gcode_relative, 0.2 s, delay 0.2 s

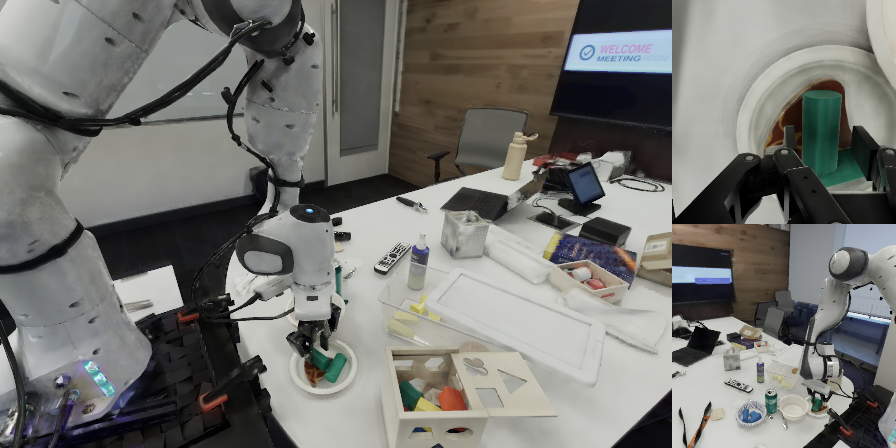R 365 -30 51, 0 1 -100, 96 27 0, 45. Camera 133 -493 636, 46 76 -46, 85 -52 0

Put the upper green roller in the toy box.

G91 G1 X0.1 Y0.0 Z-0.6 A0.0 B0.1 C0.2 S4.5
